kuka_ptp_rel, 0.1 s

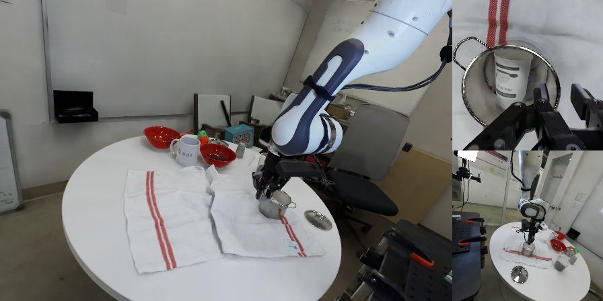R joints -3 44 -4 -124 12 168 7, 523 -84 64, 0 0 -100, 42 91 0, 28. Camera 256 511 473, 56 -72 -41, -69 -68 25

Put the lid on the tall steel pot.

PTP_REL {A1 -0.02, A2 0.00, A3 -0.04, A4 0.04, A5 0.04, A6 -0.05, A7 -0.10}
GRIP(28.2)
